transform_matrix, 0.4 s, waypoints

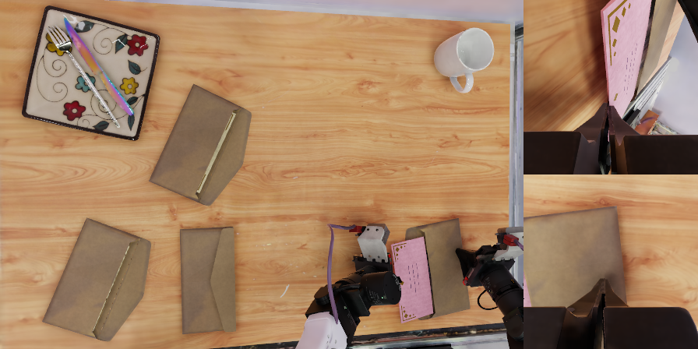R 257 -410 28, 61 3 -79, 5 -100 0, 0. L 192 -247 28, 10 -80 -59, 8 -58 81, 1. Camera 448 204 857, -2 -18 -98, 1 -98 18
right matrix: 0.792 0.054 0.608 0.257 0.046 -0.999 0.030 -0.410 0.609 0.004 -0.793 0.028; gripper: 0.000
left matrix: 0.992 0.084 0.096 0.192 0.127 -0.582 -0.803 -0.247 -0.012 0.809 -0.588 0.028; gripper: 0.001

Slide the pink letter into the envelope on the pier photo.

right matrix: 0.819 0.047 0.572 0.247 0.035 -0.999 0.033 -0.407 0.573 -0.007 -0.819 0.017
left matrix: 0.991 0.091 0.101 0.198 0.135 -0.574 -0.807 -0.268 -0.015 0.814 -0.581 0.023; gripper: 0.000
